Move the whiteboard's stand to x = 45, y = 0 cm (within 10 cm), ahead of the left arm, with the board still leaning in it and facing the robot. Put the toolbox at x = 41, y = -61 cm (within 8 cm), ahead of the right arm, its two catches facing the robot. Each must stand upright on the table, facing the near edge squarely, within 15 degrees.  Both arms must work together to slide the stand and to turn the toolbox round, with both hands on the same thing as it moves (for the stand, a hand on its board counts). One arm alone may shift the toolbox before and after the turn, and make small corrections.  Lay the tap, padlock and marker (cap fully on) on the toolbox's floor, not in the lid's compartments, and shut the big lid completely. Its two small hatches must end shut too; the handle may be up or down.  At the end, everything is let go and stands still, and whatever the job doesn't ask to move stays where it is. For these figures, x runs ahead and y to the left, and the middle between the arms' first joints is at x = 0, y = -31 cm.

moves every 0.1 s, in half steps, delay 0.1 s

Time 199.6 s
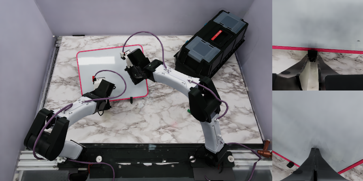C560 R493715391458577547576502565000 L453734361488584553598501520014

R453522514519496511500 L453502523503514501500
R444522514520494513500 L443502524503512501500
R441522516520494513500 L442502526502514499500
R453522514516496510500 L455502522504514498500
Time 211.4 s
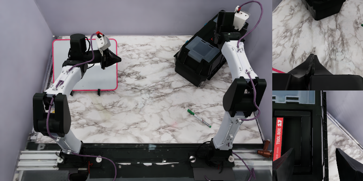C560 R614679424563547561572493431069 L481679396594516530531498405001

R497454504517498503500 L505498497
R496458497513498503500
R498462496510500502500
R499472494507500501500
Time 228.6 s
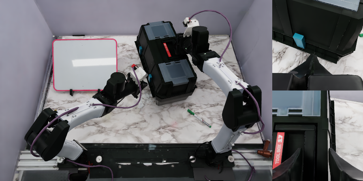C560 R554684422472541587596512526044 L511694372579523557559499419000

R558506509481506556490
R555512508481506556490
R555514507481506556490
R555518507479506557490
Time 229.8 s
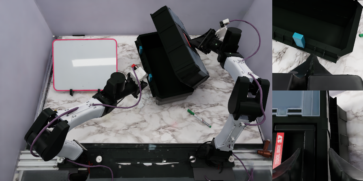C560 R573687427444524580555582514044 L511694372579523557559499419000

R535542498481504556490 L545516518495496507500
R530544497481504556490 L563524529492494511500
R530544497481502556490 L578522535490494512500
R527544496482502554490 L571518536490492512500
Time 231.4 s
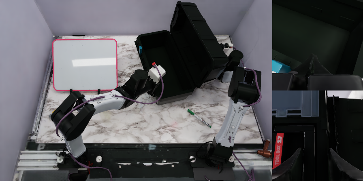C560 R583702430439497579490599496044 L527705379573533559563501422000

R498508487495500509490 L504522498495498503500
R498506487496500506490 L504522498495498503500
R498502487 L504522498495498503500
R497502488 L503520496495500503500
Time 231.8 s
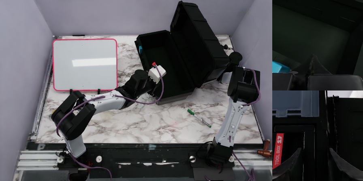C560 R583703430440496580487599496044 L528706380573533559563501422000

R497502488 L500520496493500504500
R497502488 L498518496493500504500
R497500488 L496518495494500505500
R496500491 L496516495494500505500
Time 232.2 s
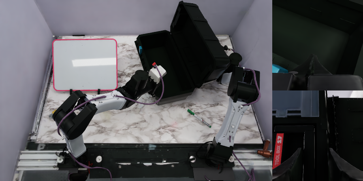C560 R583703429441495580485599495044 L528706380574532560563499422000

R496496491 L496516495494500505500
R496496493 L496516495495500504500
R496494493 L496516495495500504500
R495494494502496495490 L496516495496500506500
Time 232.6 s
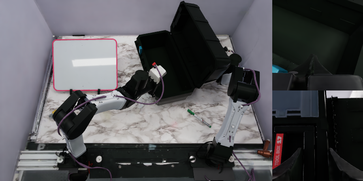C560 R584704429441496581484598494044 L528706380574532560563499422000

R495494494502496495490 L496516495496500506500
R495494494502496495490 L496516495496500506500
R496494495 L496514497495500504500
R496494495 L496514497495500504500
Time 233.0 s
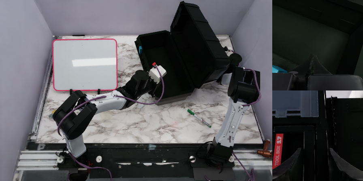C560 R583703429441497581486599494044 L528706380573533559563499422000

R496496495 L496514497495500504500
R496496495 L496514497
R496496495 L496514497
R496496495 L496514497
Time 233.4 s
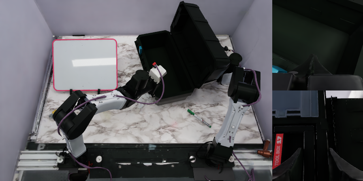C560 R583703429441497581486599494044 L528706380573533559563499422000

R496496495 L496514497
R496498497 L496514497
R496496497 L496514497
R496496497 L495512498
R497496499 L495512498
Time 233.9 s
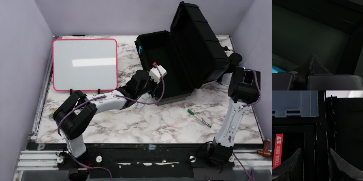C560 R583703428440497580486599494044 L528706379573534559563499422000

L495512498
L495512498
L495512498
R501498502501500502514 L495512498
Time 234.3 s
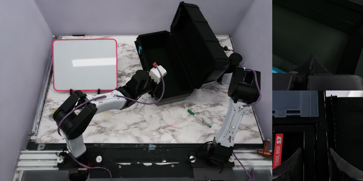C560 R583703428440497580487599494044 L528706379573534559563499422000

R501500502500502500507 L495512498
R501500502500502500527 L495512498
R511498513501510502517 L495510498
R513494518501512502514 L495510498
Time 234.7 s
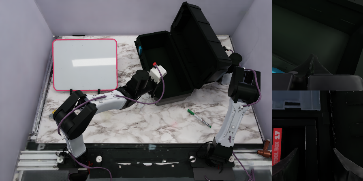C560 R581704426435498576488599492068 L528706379573534559563499422000

R514492520501516502500 L496510497
R515492522501516502500 L496510497
R515494522501516502500 L495510498
R514494520501514502500 L495510498
R513494518503514501500 L496510497
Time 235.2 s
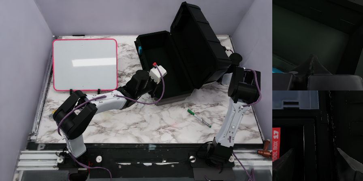C560 R582704426436498577487599492068 L528706379573534559563499422000

R530496512503512501500 L495510498
R547500506503508501500 L495510498
R563504487504504494500 L495510498
R578508473505502488500 L495510498
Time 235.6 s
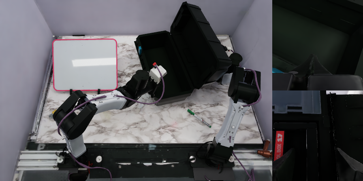C560 R585703427439497579487599494069 L528706379573534559563499422000

R587514451506502479500 L489494496498500505500
R584520430506502471500 L484478495499498507500
R569530415503500465500 L479464494500498509500
R560542408499498462500 L470448493501496511505
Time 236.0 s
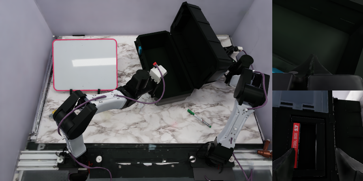C560 R596700420441498581498600501069 L528707379572537558563499422000

R557550407498498463500 L462438492503496510505
R557560407494498465500 L459426493507496510506
R554562402488504466500 L446426495508496512508
R549562400484508468500 L435424494511496513508
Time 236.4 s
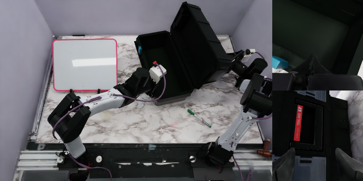C560 R604699408443505582519598506069 L523705376569546556564500423002

R539560403481510471500 L432426498512496510506
R535558403480516472500 L420430499512494510509
R533562399476522474500 L417428503515496508508
R527566413474522484500 L433426504519498502506
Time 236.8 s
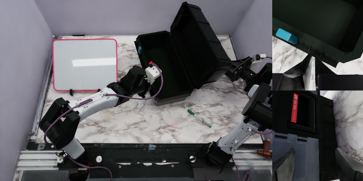C560 R609699396452516586537593504069 L512705372560558555565503424013

R529562414473526482496 L429430501520500504508
R530562416471530483500 L428438499518500505508
R525564423471528487500 L438442501519500502506
R527558418473530486500 L434440501520500504508
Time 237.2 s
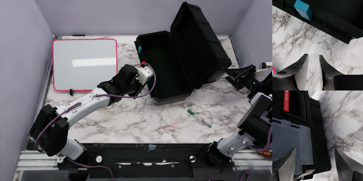C560 R612699384468526591550586493066 L498704369552566554567507426022

R530558416472532485500 L431442500520502504508
R526562422472528489500 L442442504520502504506
R528560417471530487495 L435444503518502505508
R527560413471532487495 L433446500519504506508
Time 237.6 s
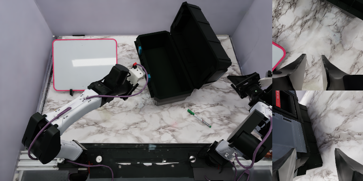C560 R616698376483531594558580484064 L488703367546571553568511427030

R521566421471528494500 L444448503520504504506
R523562415470530493500 L436448502518504505508
R525562414469532491500 L436452500516506505508
R521568421470530497500 L444456503517506503506
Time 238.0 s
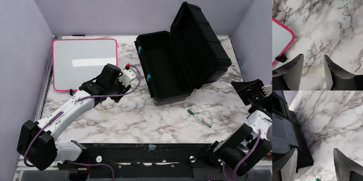C560 R619698365501536593564571472061 L476703364539576552568514428042

R521568416468532498500 L439456503518506505508
R523570415464534500500 L437458500519508506507
R520572423466530503500 L448460503518508505506
R520572419464534504500 L441466502516508505506
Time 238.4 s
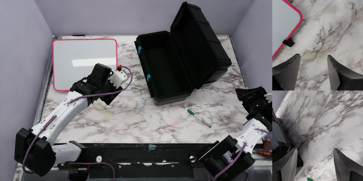C560 R623698356520540589565562457061 L464703362531581550568517429050

R522576418462536505500 L439470503515508504506
R518576424465532510500 L447470506516508501500
R519576421463534511500 L443474506516508501505
R521578421461536512500 L441478507516512501500
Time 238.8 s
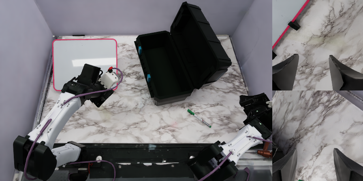C560 R626699347536545582561555443061 L454704359526585546568518429056

R516578428462532514500 L450478511518512500500
R517576425462536514500 L444484509515512499500
R518578422461538515500 L445488511515514499500
R516576428464534518500 L453488514516514497500
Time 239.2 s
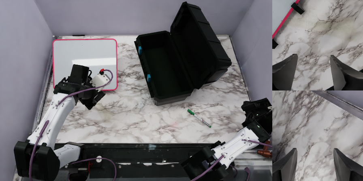C560 R630702339552551569551546427061 L441706356523588541569515429059

R518574422463538516500 L445494516516512497500
R519576417463540516500 L446500518515516495500
R513570427465536515500 L454498520515516495500
R515572421466538517500 L445506520513514496500
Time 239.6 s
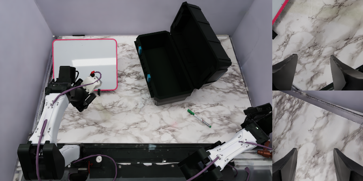C560 R633704332562555556541539417061 L432709354523590537570511430059

R516572419464542518500 L446512522512518497500
R512570425469538518500 L453508523514516497500
R513570418469542519500 L444512523514514497500
R513570413469544519500 L440510523514516497500
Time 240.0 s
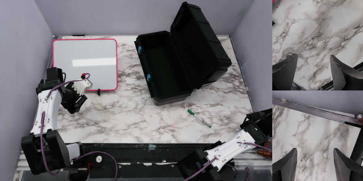C560 R637706324571559539526529408061 L422714352525592531569505428059

R510568421472540520500 L448506526516514497500
R507568419473544522500 L436510525513514500500
R508570416474546524500 L434506530516516501500
R504568422476542523500 L441500534519514502500
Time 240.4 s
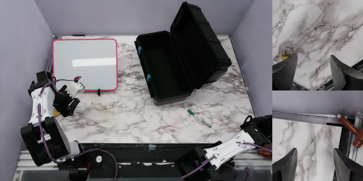C560 R640707317577559524512524404061 L415720349529593523569497427059

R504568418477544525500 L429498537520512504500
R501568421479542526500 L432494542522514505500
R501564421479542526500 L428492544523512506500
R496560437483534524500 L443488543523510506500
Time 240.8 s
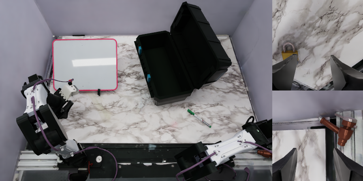C560 R642710308578562507494519402061 L406725348531593519568492427059

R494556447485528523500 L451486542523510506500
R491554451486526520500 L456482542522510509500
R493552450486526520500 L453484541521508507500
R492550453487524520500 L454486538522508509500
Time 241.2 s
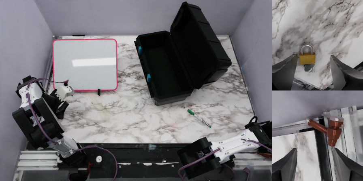C560 R643712304577564497484515403061 L402727348532593517567490427059

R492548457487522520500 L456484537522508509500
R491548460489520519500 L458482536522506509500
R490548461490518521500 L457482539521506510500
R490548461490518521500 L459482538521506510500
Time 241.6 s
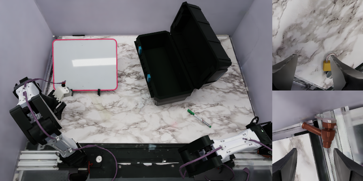C560 R644712302576564492478514404061 L399728347533593516567489426059

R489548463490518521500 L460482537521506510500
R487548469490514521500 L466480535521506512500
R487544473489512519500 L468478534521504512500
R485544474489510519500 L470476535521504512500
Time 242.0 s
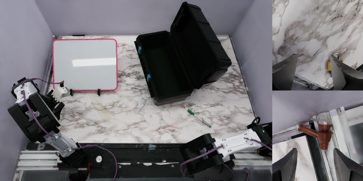C560 R645713300576564488474514404061 L398729347534593516566488426059

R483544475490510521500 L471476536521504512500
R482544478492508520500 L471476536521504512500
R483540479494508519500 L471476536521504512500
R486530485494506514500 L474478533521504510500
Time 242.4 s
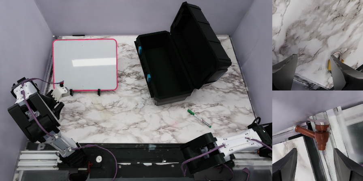C560 R644717298571568484470509405061 L396728349532593518566491425059

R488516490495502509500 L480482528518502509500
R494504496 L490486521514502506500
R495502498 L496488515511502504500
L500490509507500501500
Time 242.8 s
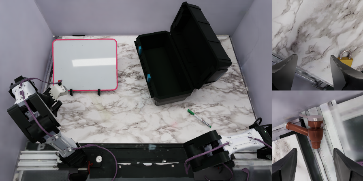C560 R643718297569570483469507405061 L394727351530593522565498424059

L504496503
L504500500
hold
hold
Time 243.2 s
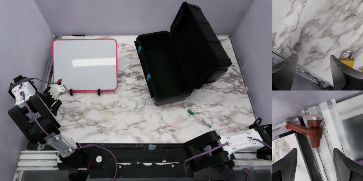C560 R643718297569570483469507405061 L394726352530592524565499424059

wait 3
R519514502500500500500 L505502469
R534528501500502500500 L508502440498498501500
R536536500 L513504413497496499500
R531532505 L519508402
R524514508503500492500 L519512421494500496500
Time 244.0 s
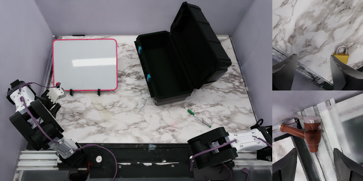C560 R644725296565573480467503406061 L394724344527592528568502427059

R525498510505498487500 L522516431493504495500
R522498509505498488500 L524518439493504495500
R515506508504498494500 L524518439492504493500
R512508507 L524516444492502493500
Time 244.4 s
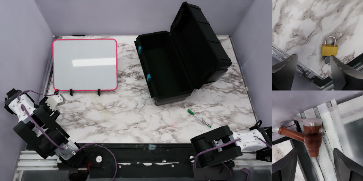C560 R646726296568571480467506406061 L395724336526592529569503428059

R512506507 L521516452492504493500
R512502507 L521516461492504493500
R511504508505498496500 L521516470492504493500
R511510508505498496500 L522516476492504493500
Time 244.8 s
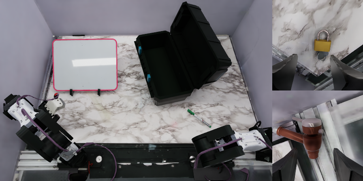C560 R646727296568571480467506406061 L395724333526592529569504427059

R509514509 L521516479492504493500
R511516508 L521516479492504493500
R512512510505498496500 L519516480492502493500
R513506509504498494500 L517514480492502493500
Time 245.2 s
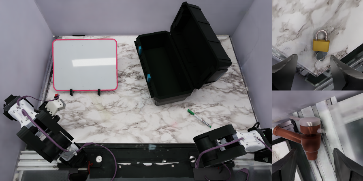C560 R645730296567571480467505406061 L397725331528592527568501427059

R513500509504498494500 L509508487494502496500
R513496509504498494460 L503504492
R512494510505498496460 L500504496
R511496508503498496460 L498504496
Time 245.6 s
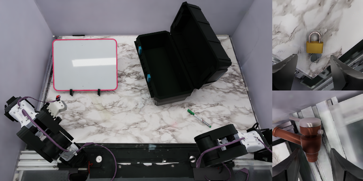C560 R646730296568570481467506406026 L398726331529592526567500426059

R508498507504498498474 L498504496
R508498507504498498475 L496502497
R506498508502498499475
R504498507
